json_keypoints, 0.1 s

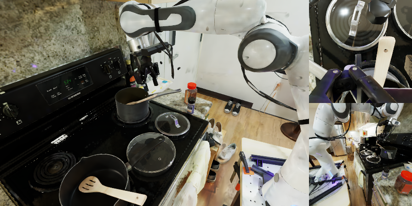R 608 -124 266, -34 10 -94, 30 96 -1, 63. Camera 329 504 652, 32 -76 -57, -92 -39 0
{"arm": {"points": [648.8, -136.2, 378.5, 596.2, -163.8, 266.3, 620.6, -84.9, 265.9]}}

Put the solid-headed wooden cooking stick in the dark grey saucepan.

{"arm": {"points": [637.4, -134.4, 402.4, 582.6, -161.0, 291.2, 607.0, -82.9, 290.6]}}
